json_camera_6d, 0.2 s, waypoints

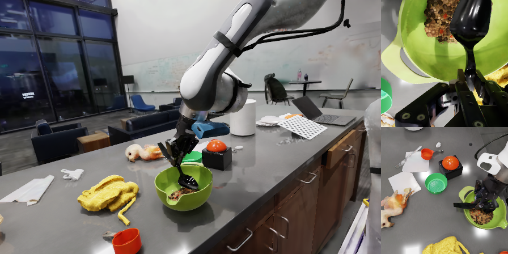R -47 116 633, -31 89 33, -67 4 -74, 19. Camera 397, -8 -96 -25
{"arm": {"position": [-0.047, 0.116, 0.633], "rotation": [0.675, 0.451, -0.585, -0.671, 0.044, -0.740], "gripper": 0.019}}

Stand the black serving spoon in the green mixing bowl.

{"arm": {"position": [-0.053, 0.138, 0.639], "rotation": [0.693, 0.448, -0.565, -0.652, 0.057, -0.756], "gripper": 0.000}}
